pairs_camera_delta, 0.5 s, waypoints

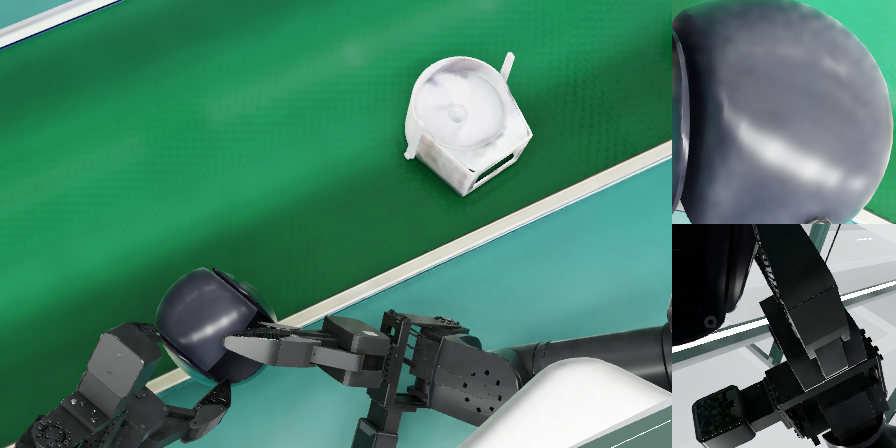R -103 115 830, -86 -15 -48, 46 18 -87, 8. L -152 145 920, 41 -26 87, 78 60 -19, 82. Camera 1055, 0 -26 -97

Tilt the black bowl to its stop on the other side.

R: position x=-9 y=-8 z=-6 rotation rx=-11.7 ry=+9.2 rz=-0.7 grip=-8 | L: position x=-14 y=-7 z=-1 rotation rx=+5.4 ry=-10.8 rz=+4.1 grip=-41
